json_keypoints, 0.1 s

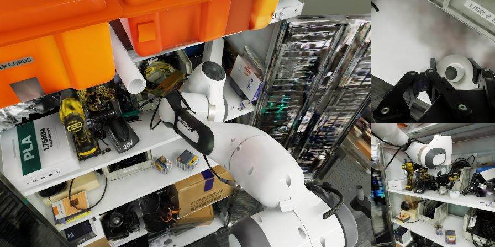R 739 2 334, 36 23 -90, 52 -85 0, 49. Camera 95 214 1150, 58 -24 -78, -37 -93 1
{"arm": {"points": [695.2, -25.3, 442.8, 720.8, 31.2, 334.5, 757.0, -27.5, 334.4]}}

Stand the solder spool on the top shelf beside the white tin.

{"arm": {"points": [700.7, -25.6, 442.2, 737.5, 14.3, 334.2, 752.7, -10.5, 334.2]}}
